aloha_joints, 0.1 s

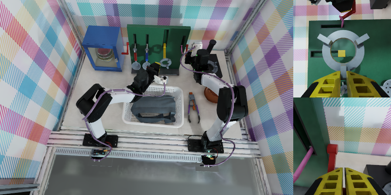R joints 12 101 65 20 3 2, 524 -205 218, 95 13 -28, 14 -99 0, 2. L joints -43 99 51 48 -13 91, 398 -12 234, 87 -49 -1, 0 1 -100, 8. Camera -182 30 944, 46 2 -89, 5 -100 0
[-0.753, 1.736, 0.888, 0.839, -0.234, 1.588, 0.08, 0.216, 1.758, 1.128, 0.352, 0.060, 0.030, 0.03]

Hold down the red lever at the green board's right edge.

[-0.702, 1.778, 0.955, 0.807, -0.164, 1.582, 0.00, 0.216, 1.765, 1.129, 0.332, 0.050, 0.033, 0.03]
